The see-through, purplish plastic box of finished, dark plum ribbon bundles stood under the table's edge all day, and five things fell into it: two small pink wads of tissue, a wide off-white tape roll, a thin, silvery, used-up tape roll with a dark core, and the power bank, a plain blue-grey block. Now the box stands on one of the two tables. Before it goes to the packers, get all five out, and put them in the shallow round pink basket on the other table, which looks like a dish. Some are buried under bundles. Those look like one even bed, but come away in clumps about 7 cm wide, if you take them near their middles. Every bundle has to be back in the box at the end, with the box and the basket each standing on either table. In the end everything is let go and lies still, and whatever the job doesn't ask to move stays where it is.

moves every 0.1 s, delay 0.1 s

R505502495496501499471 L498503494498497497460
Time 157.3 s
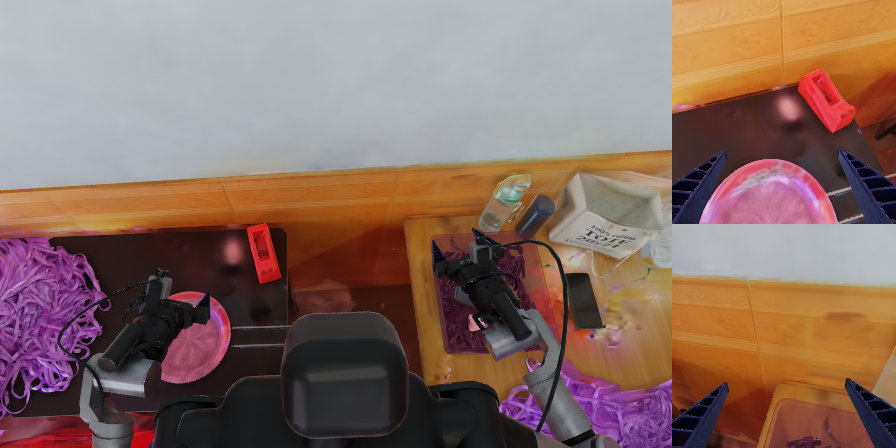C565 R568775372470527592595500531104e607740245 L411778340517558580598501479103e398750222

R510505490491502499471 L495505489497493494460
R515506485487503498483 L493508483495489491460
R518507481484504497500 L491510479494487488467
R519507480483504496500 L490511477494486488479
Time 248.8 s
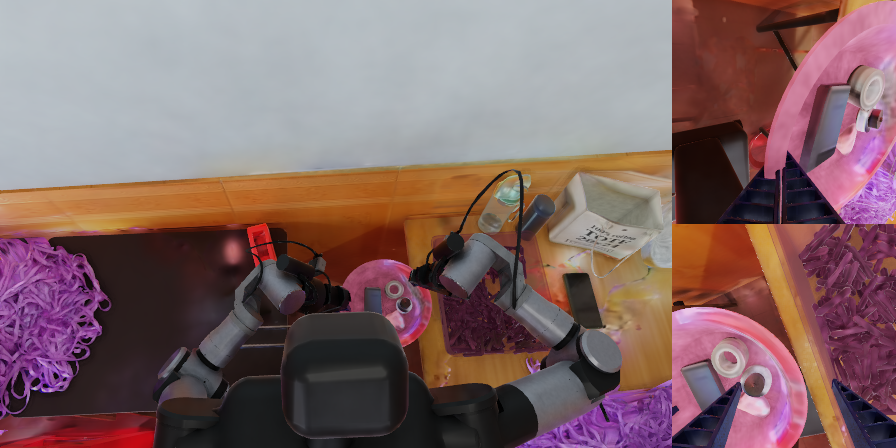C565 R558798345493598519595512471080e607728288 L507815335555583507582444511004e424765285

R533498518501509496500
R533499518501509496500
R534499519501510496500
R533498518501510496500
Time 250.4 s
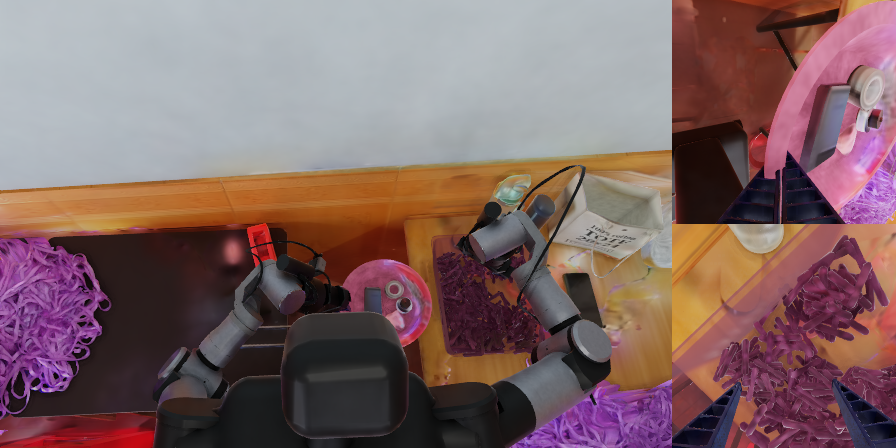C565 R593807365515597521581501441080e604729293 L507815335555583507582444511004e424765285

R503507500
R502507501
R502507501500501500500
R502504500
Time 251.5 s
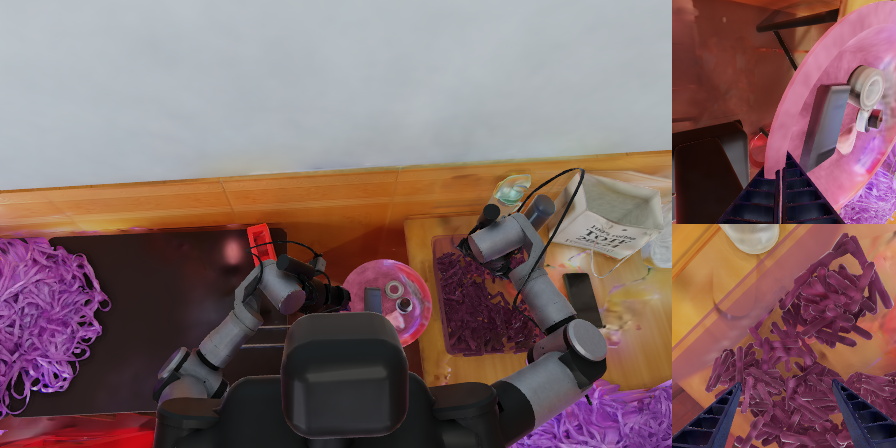C565 R594811366516596521580500440080e603731294 L507815335555583507582444511004e424765285

R502524504
R503522505
R503519503
R502511502
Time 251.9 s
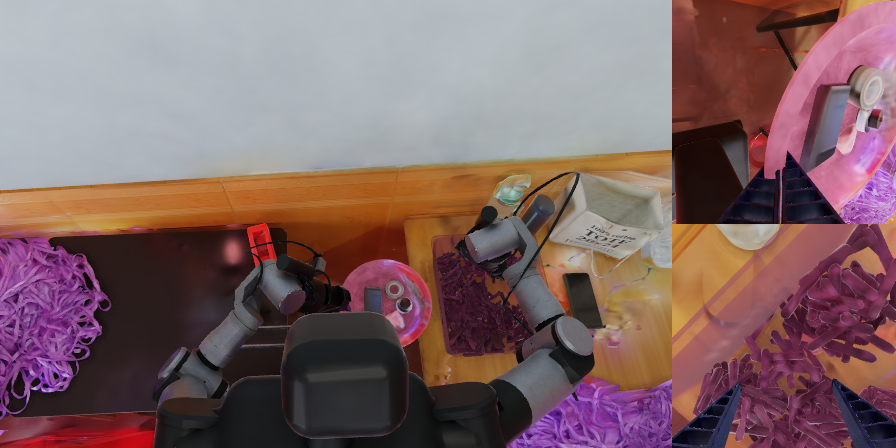C565 R595820368516597520579500439080e599735296 L507815335555583507582444511004e424765285

R502509502
R502509502
R502510501
R501508502
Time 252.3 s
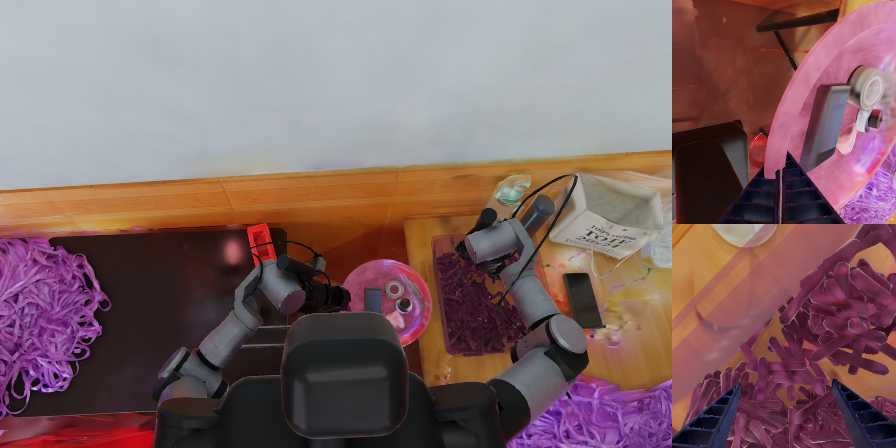C565 R596824368516597520579500439080e598736296 L507815335555583507582444511004e424765285

R501507502
R501507501
R502507501
R501505501
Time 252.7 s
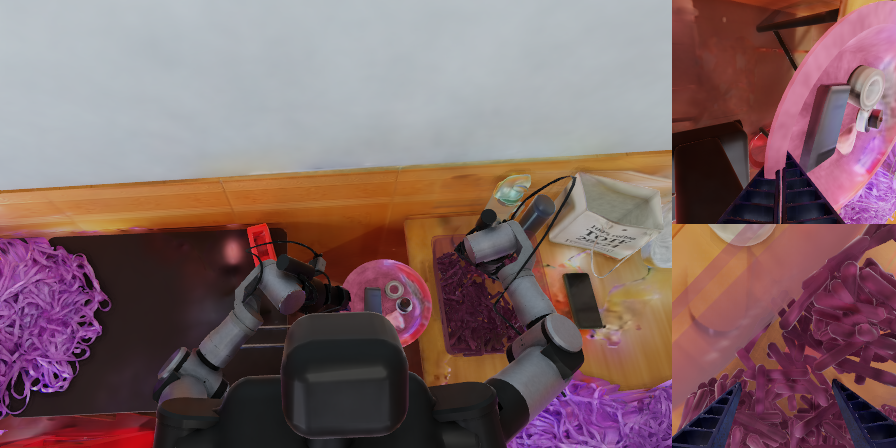C565 R596827369516597520579500439080e596738297 L507815335555583507582444511004e424765285

R500502501
hold
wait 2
R500502500
R501504501
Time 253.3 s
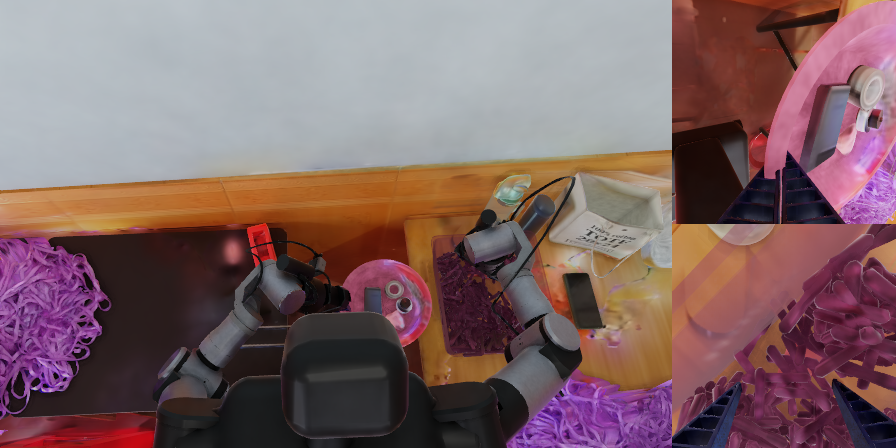C565 R597828369516597520579499439080e595738298 L507815335555583507582444511004e424765285

R501505501
R500505501
R500505501
R500505501
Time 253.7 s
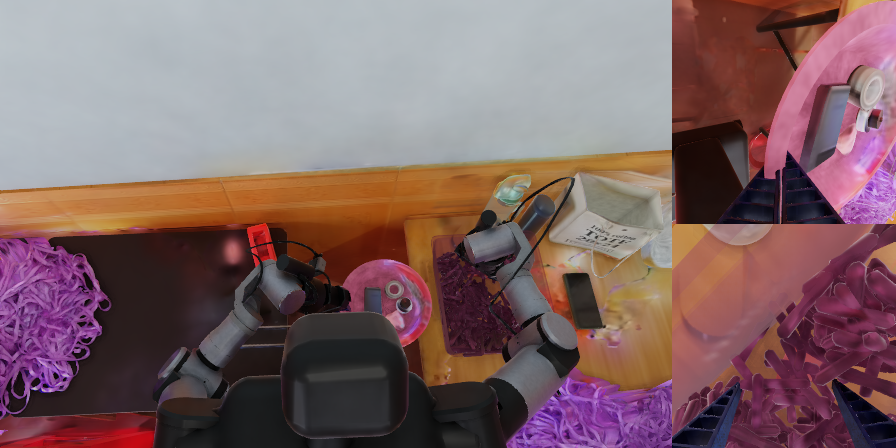C565 R597830370516597520579499439080e595739298 L507815335555583507582444511004e424765285

R499505501
R499506501
R499504500
R500500500
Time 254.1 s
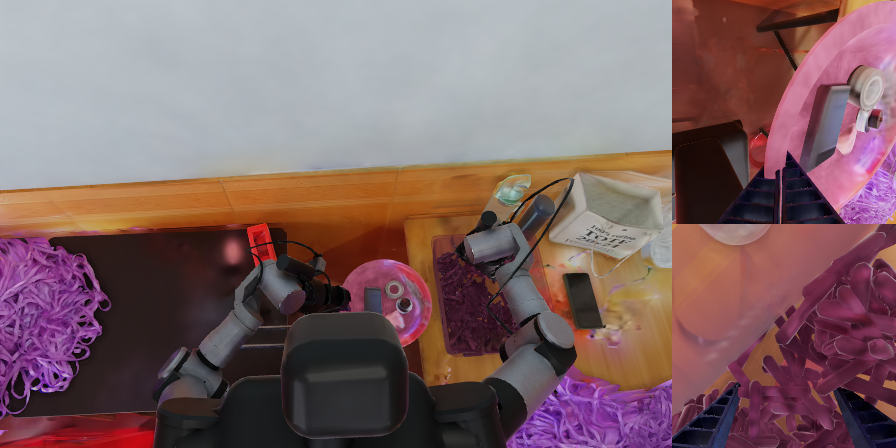C565 R598832370516597520579499439080e594739299 L507815335555583507582444511004e424765285

R500500500
hold
hold
hold
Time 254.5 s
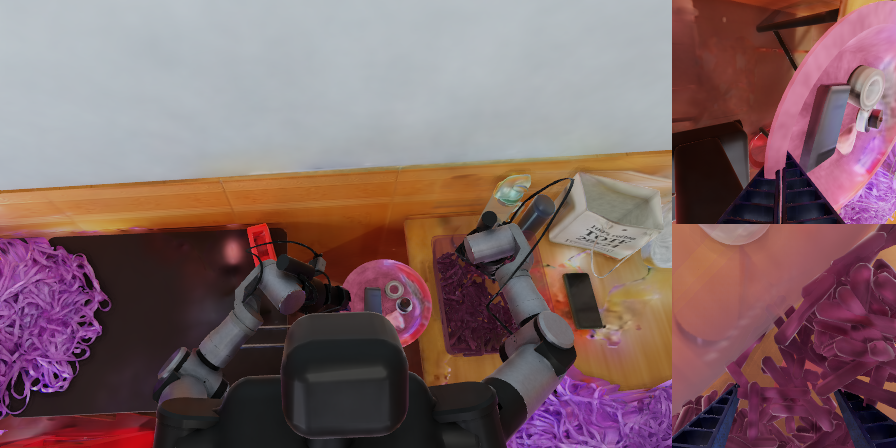C565 R598832370516597520579499439080e594739299 L507815335555583507582444511004e424765285

hold
R499500500500500500460
R499500500500500500460
R500500500500500500460
R500500501500500500460
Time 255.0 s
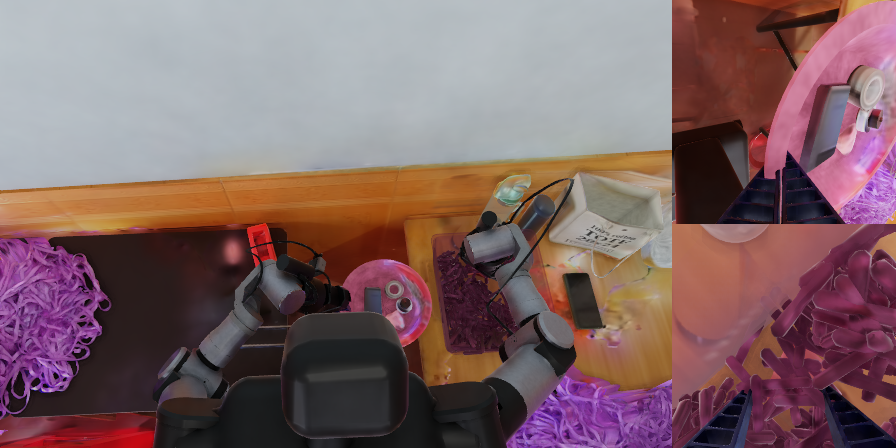C565 R598832370516597520579499439048e593739299 L507815335555583507582444511004e424765285

R501499501500500500462
R500499501500500500475
R501500500500500499492
hold
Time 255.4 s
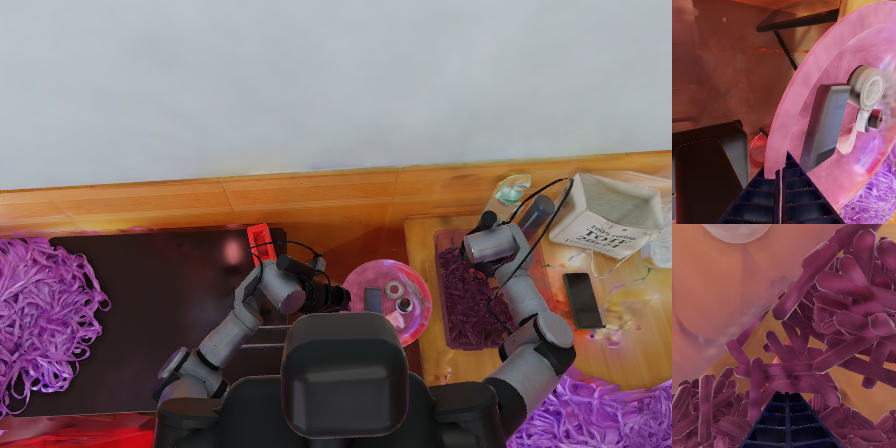C565 R598832370516597520579499439000e593739299 L507815335555583507582444511004e424765285

hold
hold
R499495499
R499490499
R500482499
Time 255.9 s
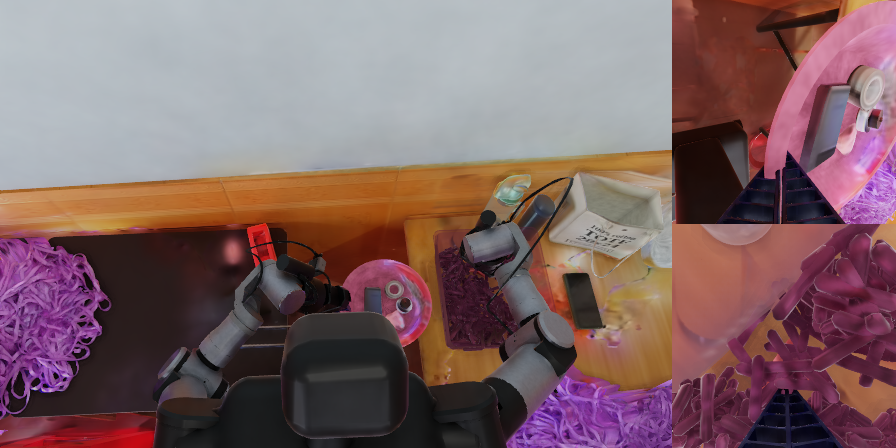C565 R598830370517597520579499439000e594739299 L507815335555583507582444511004e424765285

R499477498
R499471499
R498469499
R498467500
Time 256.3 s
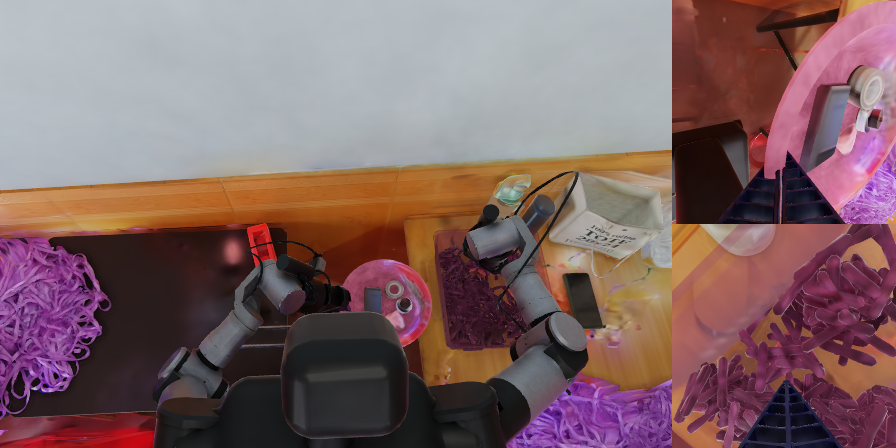C565 R597821369517597519579498439000e598735297 L507815335555583507582444511004e424765285

R498467500
R498479501
R499493501
hold
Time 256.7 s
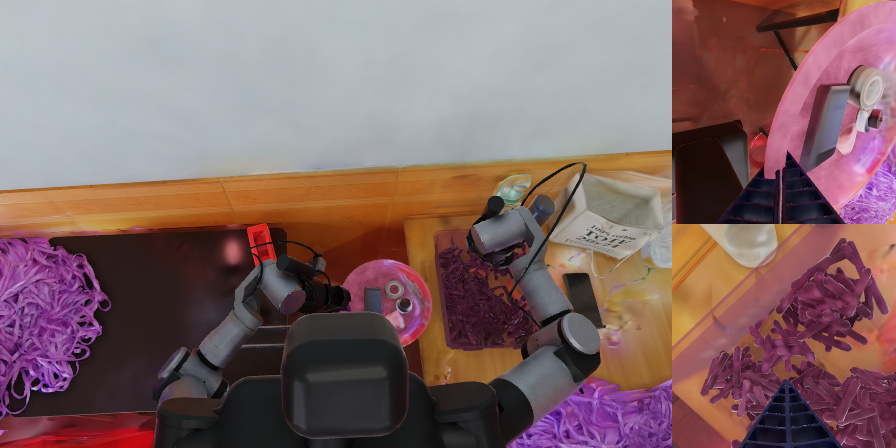C565 R597811369517597520579499439000e601731296 L507815335555583507582444511004e424765285

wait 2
R500503500502500499540
R499507501504499498540
R499511501506498496540
R499514500508498495539
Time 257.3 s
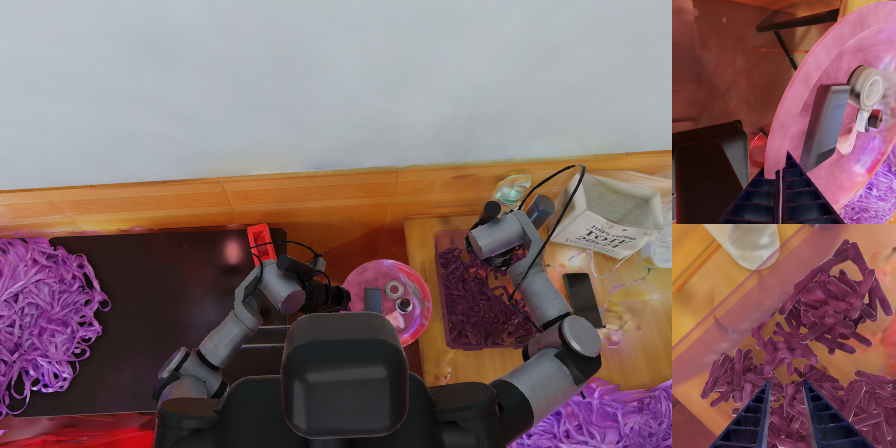C565 R597812370519595524580500440036e602732295 L507815335555583507582444511004e424765285

R499517499507498495526
R499518500506498496511
R500518503504498498500
R502517503
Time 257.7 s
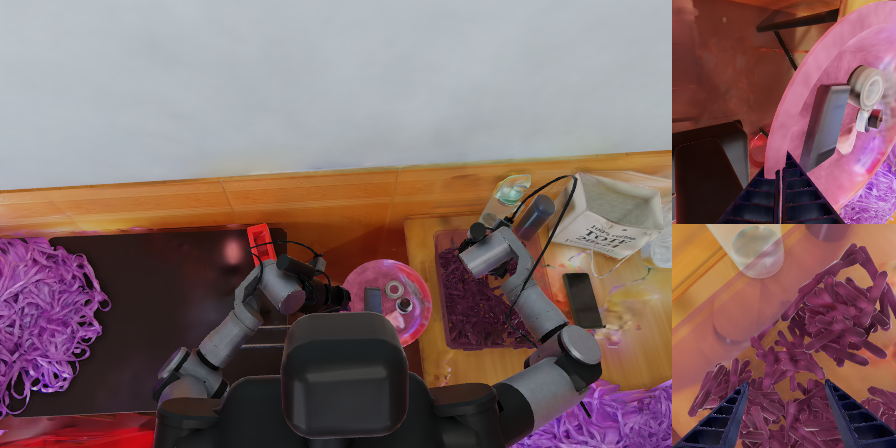C565 R597819371524591534581501441068e602735291 L507815335555583507582444511004e424765285

R505514503
R503509502
R502506503
R502506503
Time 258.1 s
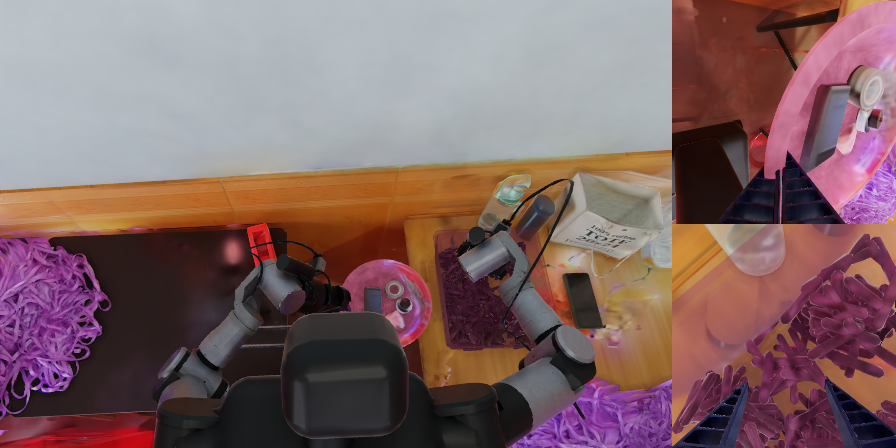C565 R598823372524591535581501442068e601737291 L507815335555583507582444511004e424765285

R503507503
R502507503
R502507503
R502507503
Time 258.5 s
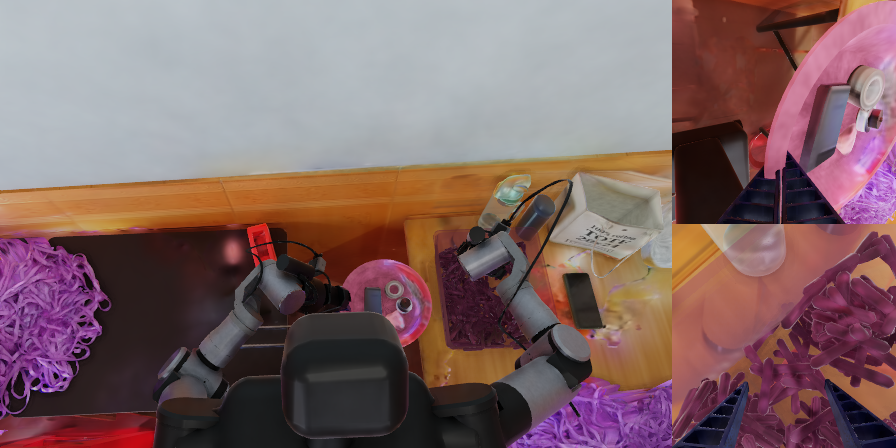C565 R598826373524591535581501442068e599739292 L507815335555583507582444511004e424765285

R502505502
R501502501
hold
hold
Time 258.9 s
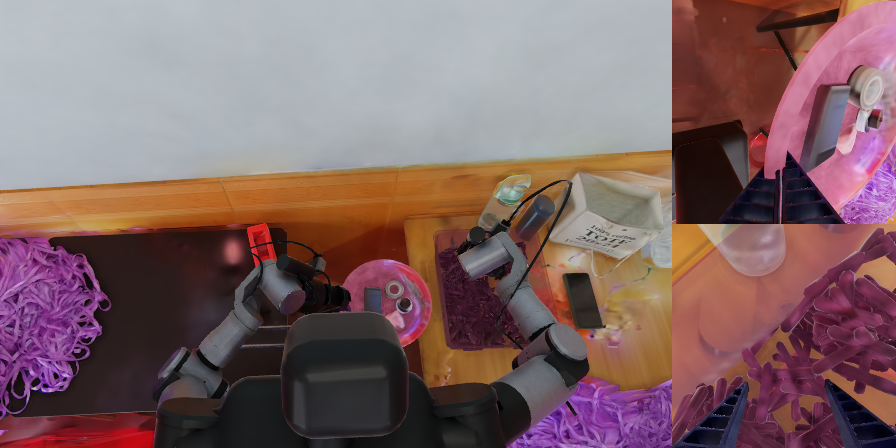C565 R599827373524591535581501442068e599739292 L507815335555583507582444511004e424765285

hold
R501502501
R502505502
R502506502
R502506502
R502506502
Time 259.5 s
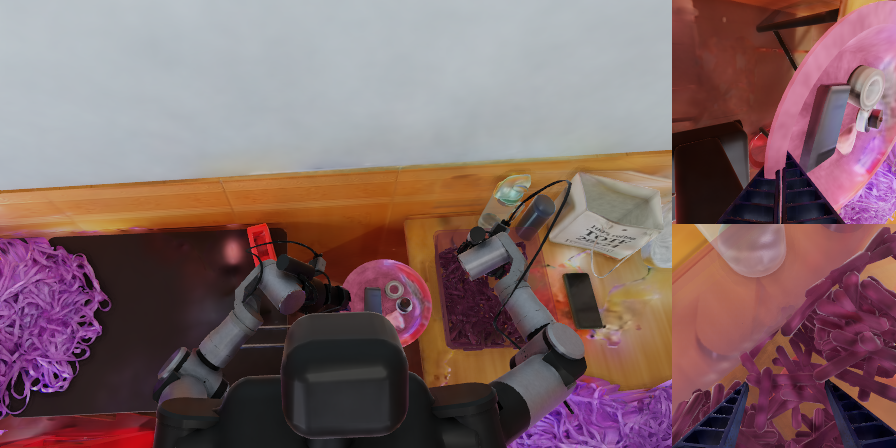C565 R599829374524591535581501442068e598740293 L507815335555583507582444511004e424765285

R502506502
R501505503
R500500500
R500500500
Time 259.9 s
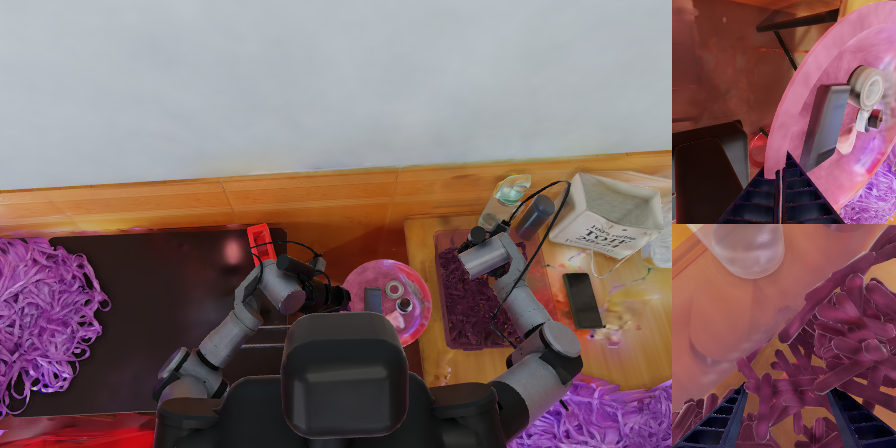C565 R600831375524591534581500442068e596741294 L507815335555583507582444511004e424765285

hold
hold
hold
hold
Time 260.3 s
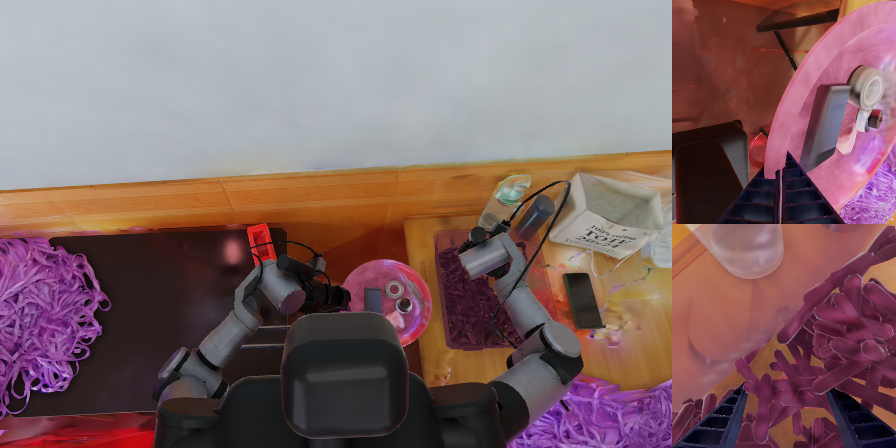C565 R601831375524591535581500442068e597741294 L507815335555583507582444511004e424765285

R499500502500500500505
R499500503500500500505
hold
hold
hold
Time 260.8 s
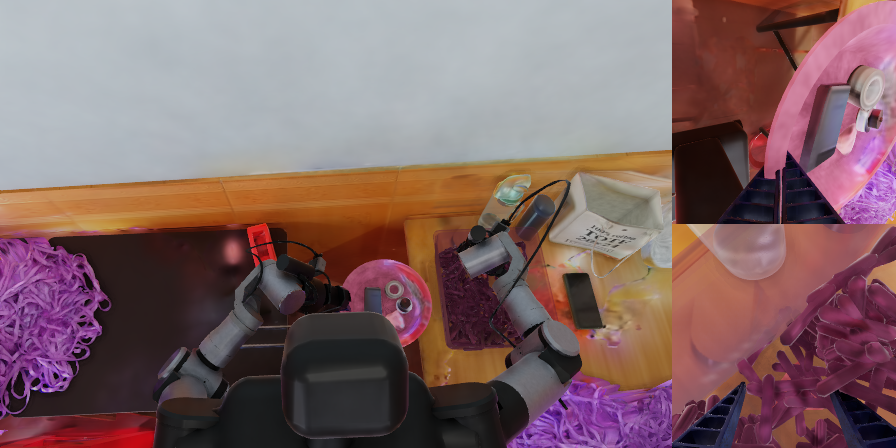C565 R600831375524591534581500442073e596741294 L507815335555583507582444511004e424765285

hold
R501502501
R501504501
R501505501
R500500500
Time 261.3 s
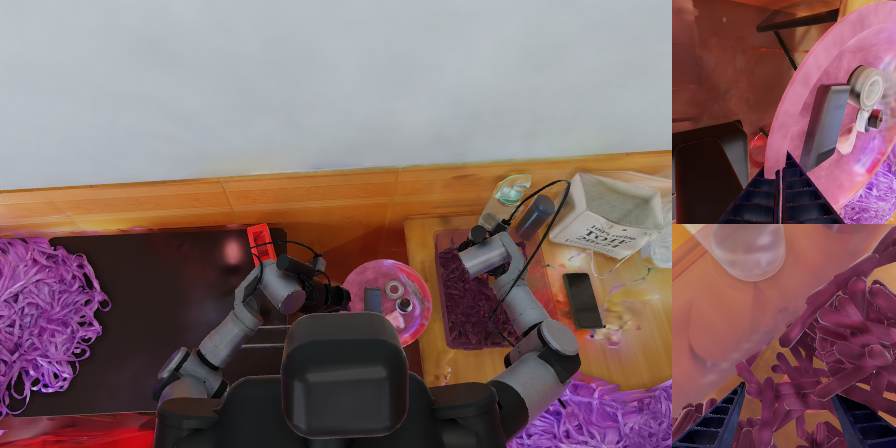C565 R601832376524591535581500442073e596741295 L507815335555583507582444511004e424765285

R500500500
hold
hold
hold
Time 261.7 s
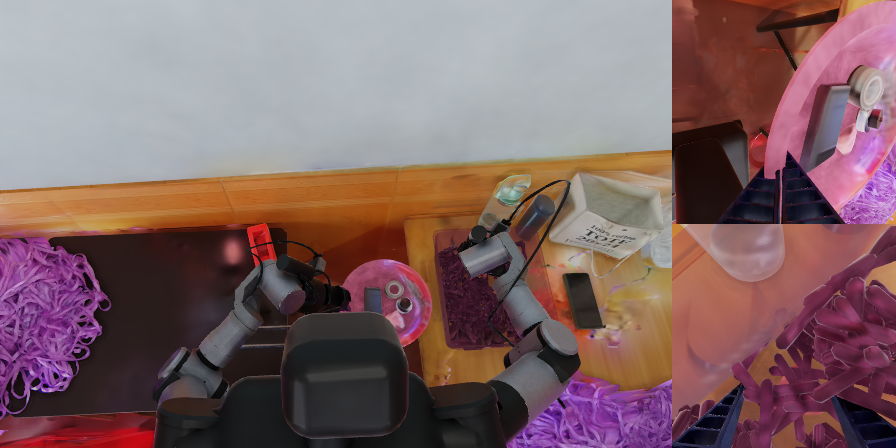C565 R601832376524591535581500442073e596741295 L507815335555583507582444511004e424765285

hold
R501499498500500500505
R503498496500500500505
R505497495
R504497497
R502498499
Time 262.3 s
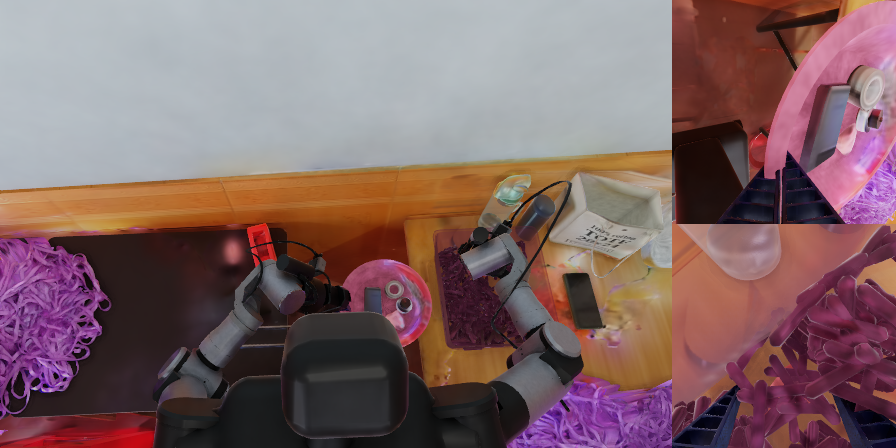C565 R602831375524591535582500442077e597741294 L507815335555583507582444511004e424765285

hold
hold
hold
R502502499
R502504500
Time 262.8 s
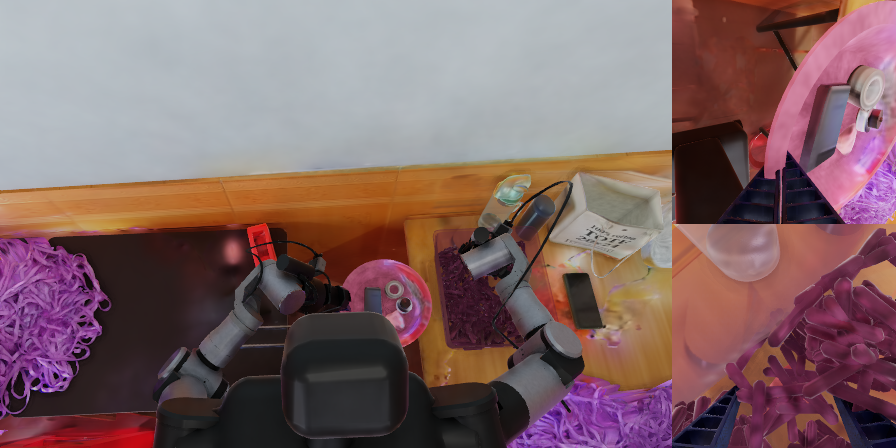C565 R602831374524591535582501442077e597741293 L507815335555583507582444511004e424765285

R502505501
R502505502
R502505502
R502505502
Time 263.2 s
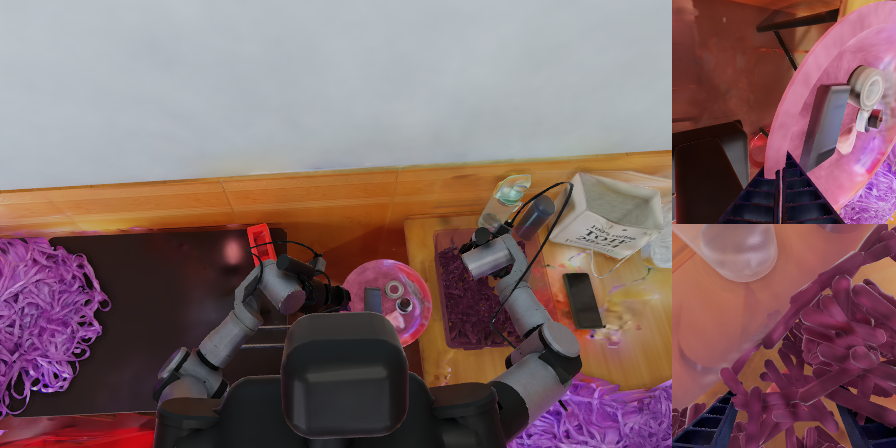C565 R603833375524591535581501442077e596741294 L507815335555583507582444511004e424765285

R502505502
R502505502
R501503501
hold
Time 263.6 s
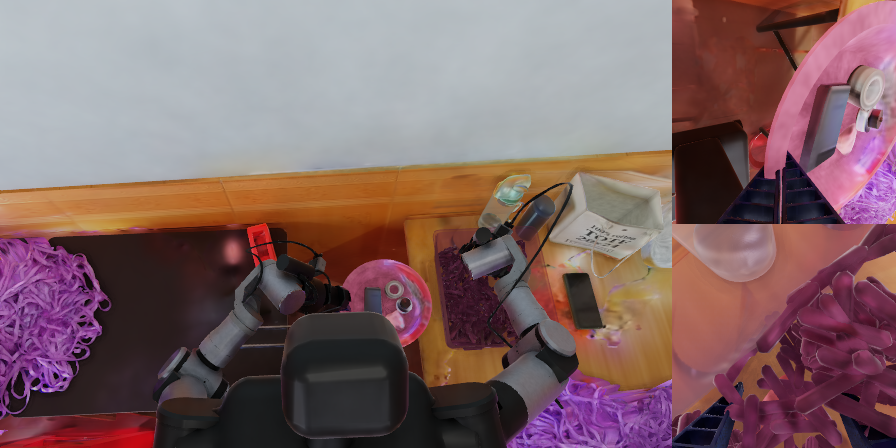C565 R603835375524591534581501442077e595742295 L507815335555583507582444511004e424765285

hold
hold
R500500501500500500460
R500500501500500500460
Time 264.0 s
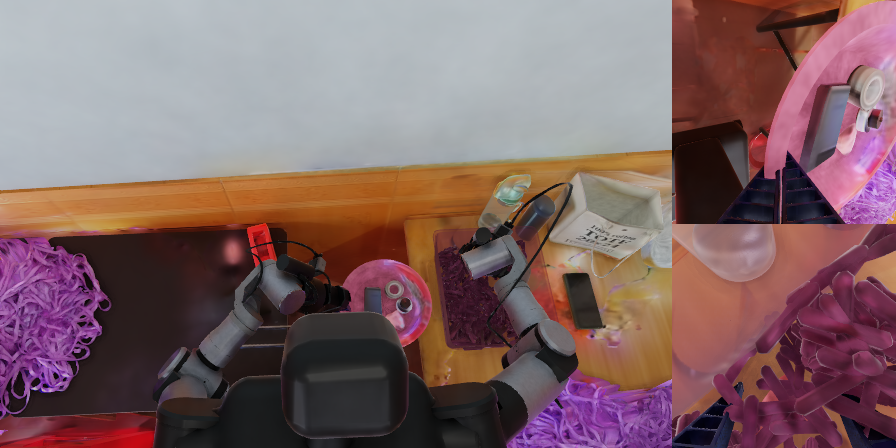C565 R604835375524591534581501442073e595742295 L507815335555583507582444511004e424765285

R500500501500500500460
R500501500500500500460
R500501499500500500460
R499501500500500500460
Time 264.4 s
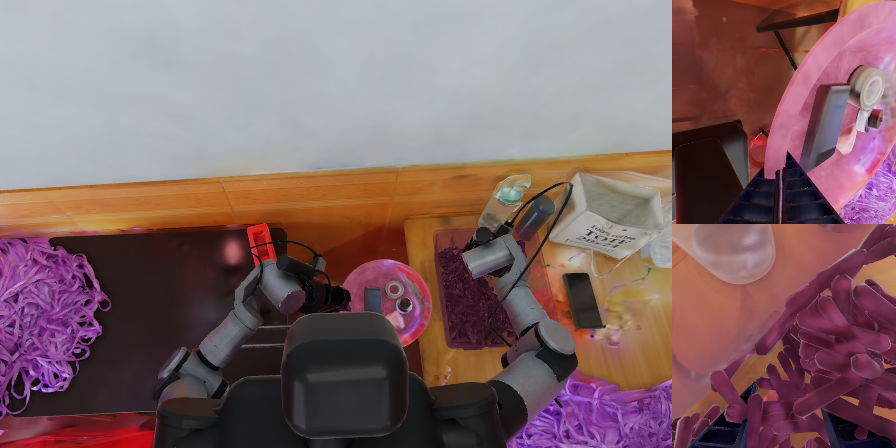C565 R604835376524591534581500442051e595742295 L507815335555583507582444511004e424765285

R499501500500500500460
R499501499500500500460
R499501499500500500460
R499501499500500500460
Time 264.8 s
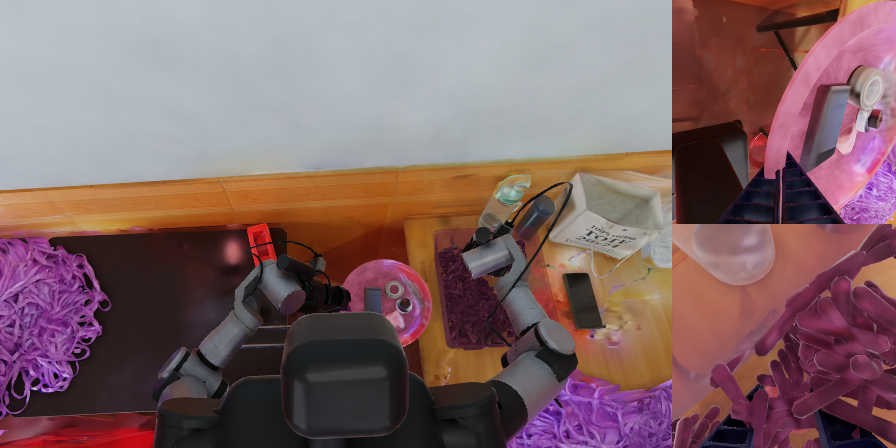C565 R604835376525590535581500442040e595742295 L507815335555583507582444511004e424765285

R499501499500500500463
R499501499500500501465
R498501499500500501467
R498501499500500501468
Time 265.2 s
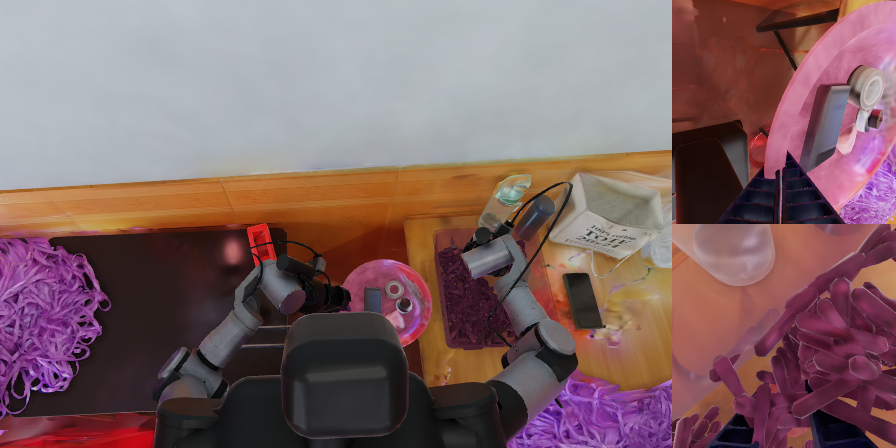C565 R604835376525590535581500442032e595742295 L507815335555583507582444511004e424765285

R498501499500500500469
R498501499500500500469
R498496499
R497491498499500501470
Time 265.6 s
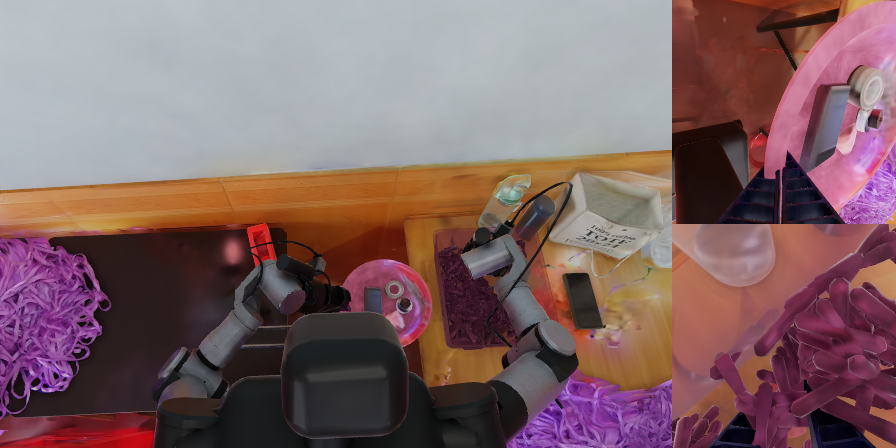C565 R604834376525590535581500442029e595741295 L507815335555583507582444511004e424765285

R497480497500500501472
R497471497500500500477
R498464498500500500481
R497463497500500500482
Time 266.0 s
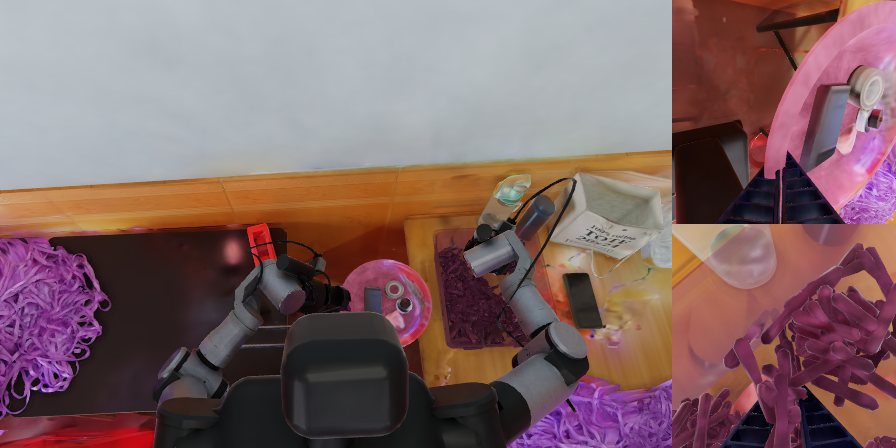C565 R603826374524591534581500442019e599738293 L507815335555583507582444511004e424765285

R498461497501500500482
R497462497501500500482
R499477499
R500492500
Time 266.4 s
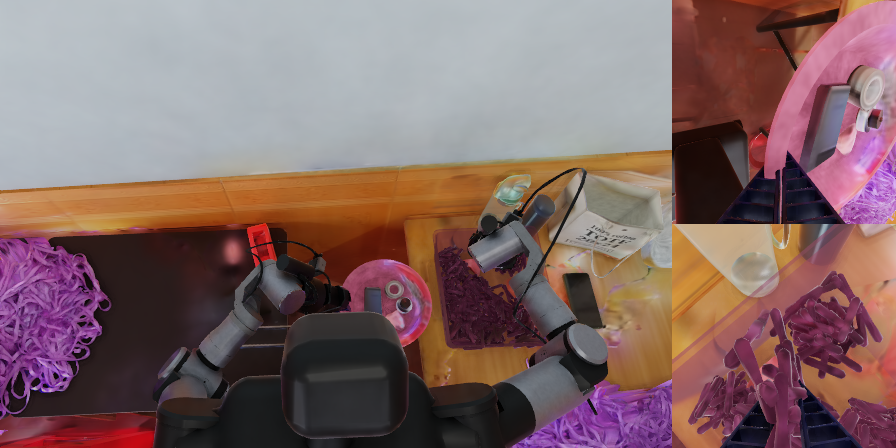C565 R602812373524590535581500442018e604732291 L507815335555583507582444511004e424765285

hold
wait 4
R504501494498496499490
R509501489497492499490
R515502484495488498490
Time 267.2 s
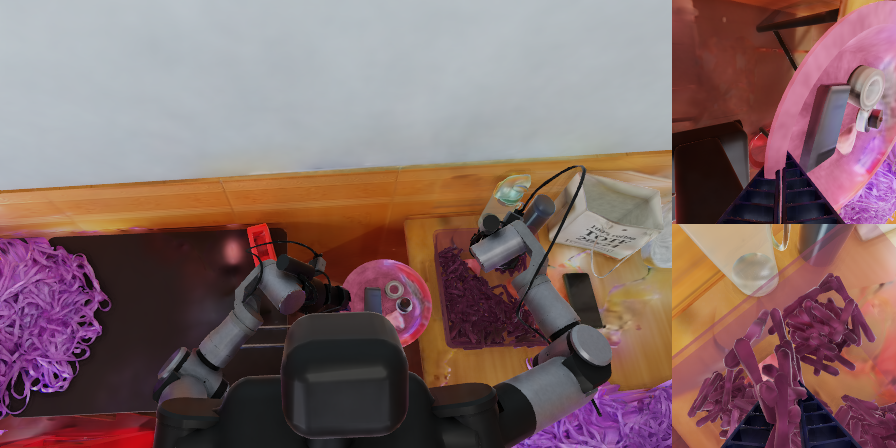C565 R603811372524591534584499445018e606730290 L507815335555583507582444511004e424765285

R518503481494485497490
R519504479494485497490
R519505478494485497490
R519511480494485496490
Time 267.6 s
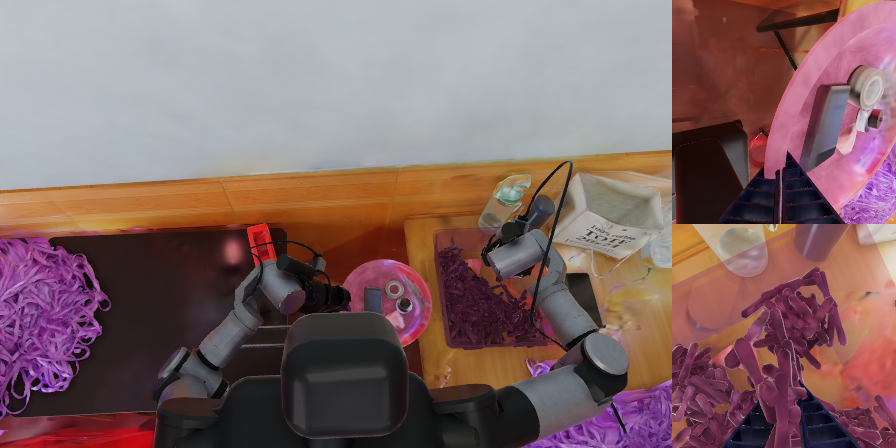C565 R610812364520593531593492464017e610726285 L507815335555583507582444511004e424765285

R519516481494485496490
R516526484495488498490
R514528490496491498490
R508522494497495499490
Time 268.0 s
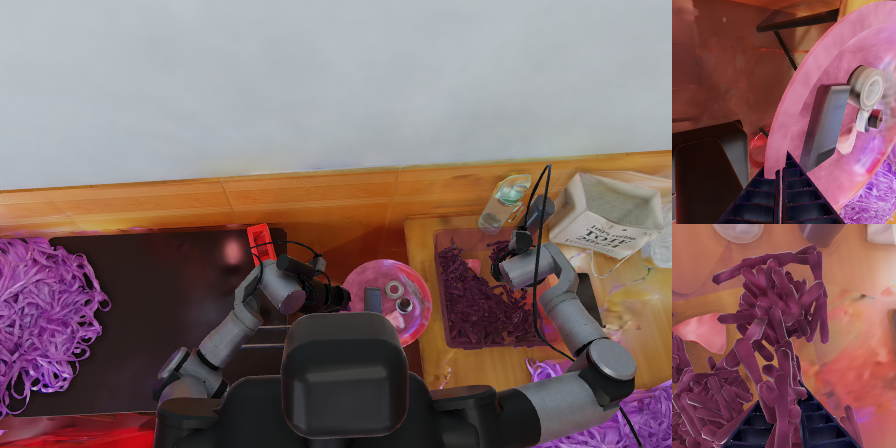C565 R617819358518594529598486485017e611725282 L507815335555583507582444511004e424765285

R505517498499497499490
R504516501500497499490
R503517499
R503514500499499500490
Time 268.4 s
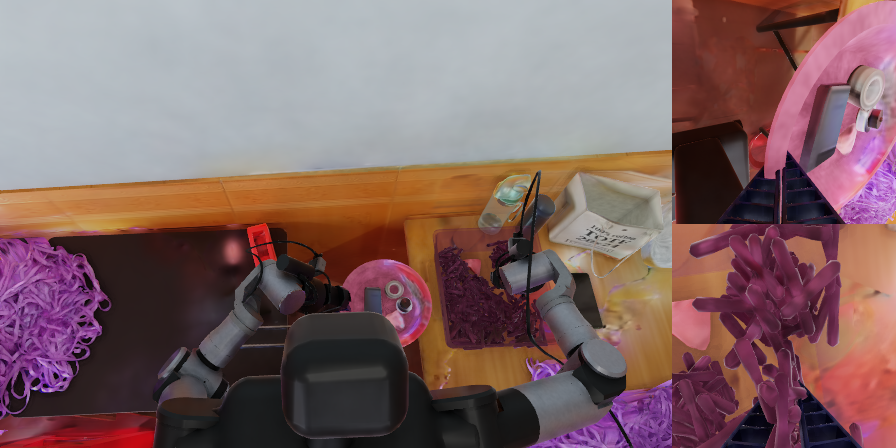C565 R618826357518594528598485490017e609729283 L507815335555583507582444511004e424765285

R503511501499498499490
R502508502
R501507502
R501508501500499500490
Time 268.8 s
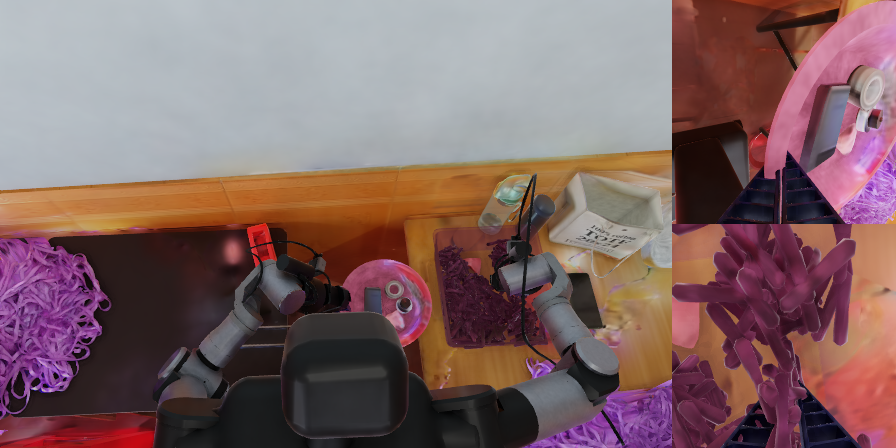C565 R619830357518595527598484491017e608731284 L507815335555583507582444511004e424765285

R502508501
R501506502500499500490
R501503502500499500517
R500502502500499500517
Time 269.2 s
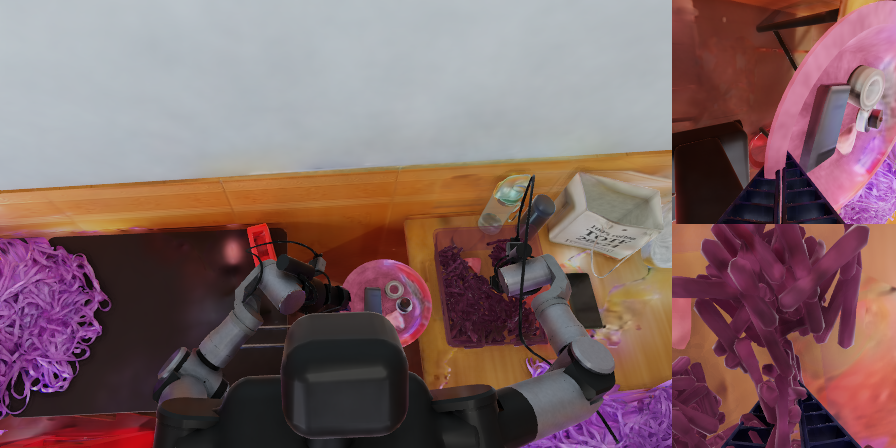C565 R620833357518595527598484493018e607733284 L507815335555583507582444511004e424765285

R499501501500499500514
hold
hold
hold
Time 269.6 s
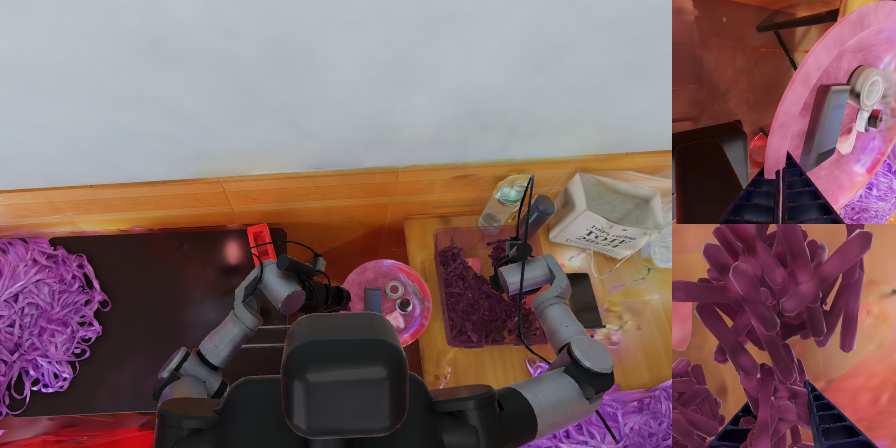C565 R620833357518595527598484493033e607733284 L507815335555583507582444511004e424765285

R500500500
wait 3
R498489499
R496478498500498500500
R492465497501495501500
R489458497502494502500
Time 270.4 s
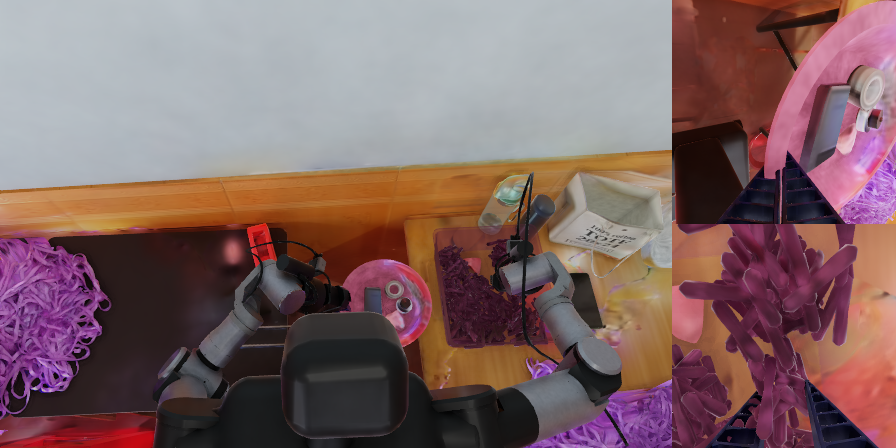C565 R619827356517595527599484496033e609729283 L507815335555583507582444511004e424765285

R484459501502489503531
R479465505503484503531
R479477508504483503519
R480487509504483504500
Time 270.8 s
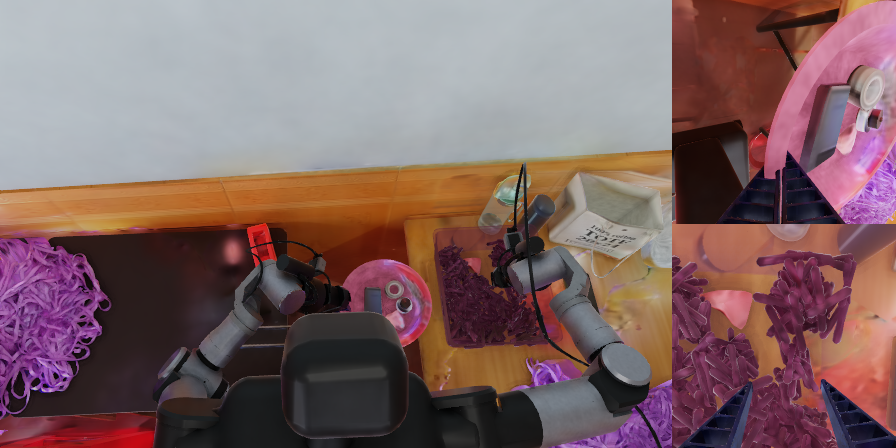C565 R612812357507594533598488513062e614718279 L507815335555583507582444511004e424765285

R488495505502490503500
R491498506502492502500
R488500507502489502500
R489500508502490502500
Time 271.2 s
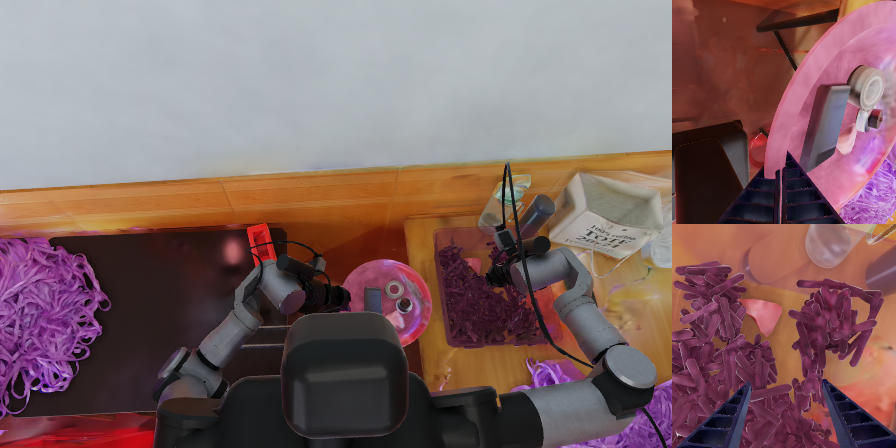C565 R606810359497593536595491530063e615716278 L507815335555583507582444511004e424765285

R494499506501495501500
R495499505501496502500
R494501505501495502500
R495501505502495501500
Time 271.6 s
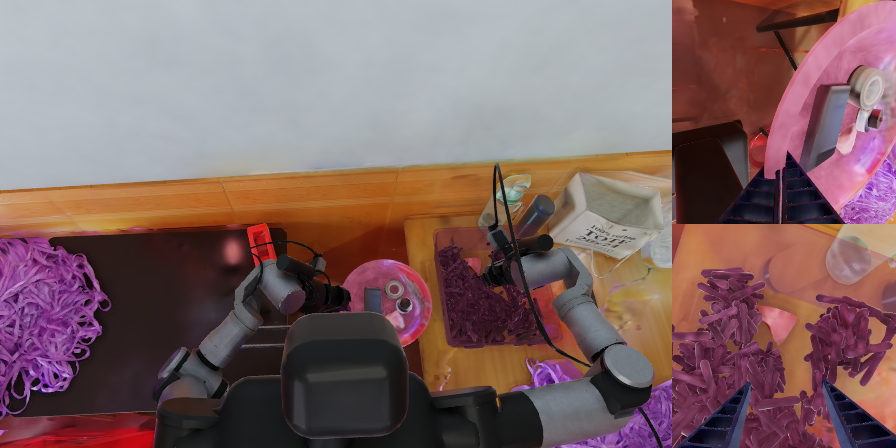C565 R602810361491593537591493540063e614718278 L507815335555583507582444511004e424765285

R494500505502495501500
R494500504501495502500
R495501505501495502500
R498500504
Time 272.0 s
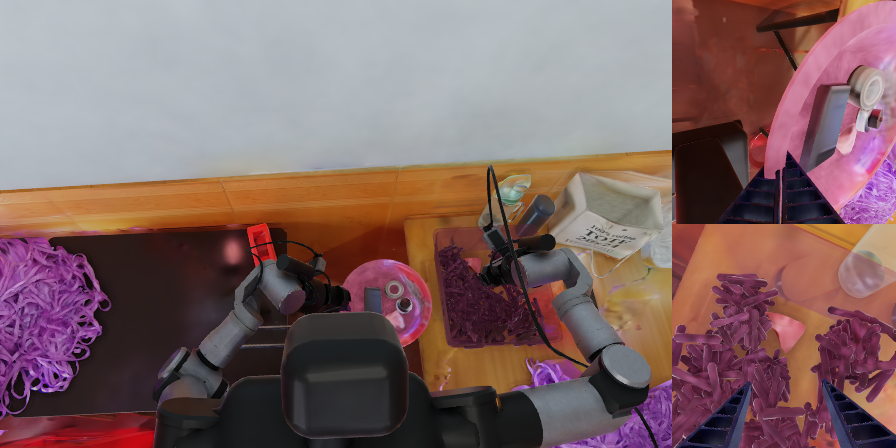C565 R600811363487592538588494547063e614719279 L507815335555583507582444511004e424765285

R500499502
R500499502
hold
hold
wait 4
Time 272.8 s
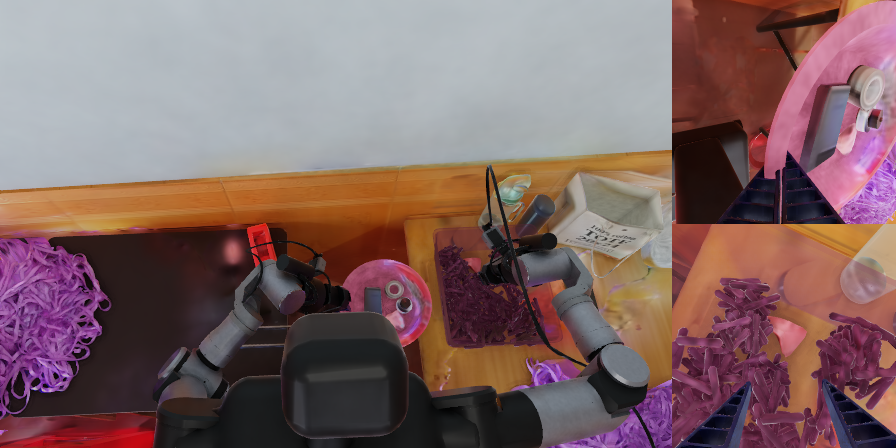C565 R599811364485591538587494548063e614720279 L507815335555583507582444511004e424765285

R500500500498514505500
R500500500496528511500
R500499500494539516500
R500500500493546519500
R501500500493549521500
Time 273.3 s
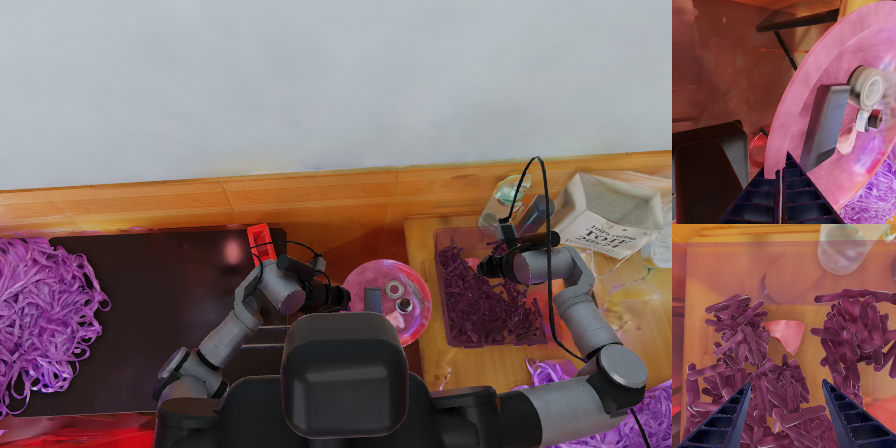C565 R599811364486592538599513504063e613721279 L507815335555583507582444511004e424765285

R501500499492550521500
R502501499492550521500
R500501500493549521500
R501501499492549520500
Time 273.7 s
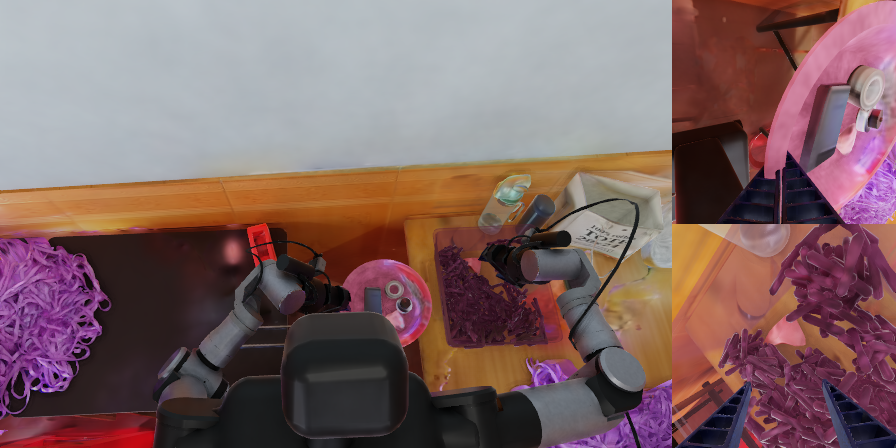C565 R599810364486592537567537435063e613723278 L507815335555583507582444511004e424765285

R500500499492550520500
R500500500493550521500
R499501499493549521500
R499501499493549521500
